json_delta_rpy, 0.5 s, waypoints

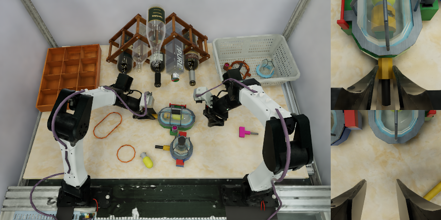R 285 -176 86, 3 62 -79, 99 -14 -8, 43. L 340 52 21, -12 -87 -48, -99 16 -5, 20. Camera -153 -37 957, 48 4 -87, 0 -100 -4

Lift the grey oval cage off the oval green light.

{"right": {"position": {"x": 23.3, "y": 57.5, "z": 29.0}, "rotation": {"roll": 25.5, "pitch": -7.3, "yaw": -0.9}, "grip": 0.41}, "left": {"position": {"x": -5.9, "y": 5.0, "z": -3.2}, "rotation": {"roll": 0.5, "pitch": 2.0, "yaw": 0.4}, "grip": 0.00}}
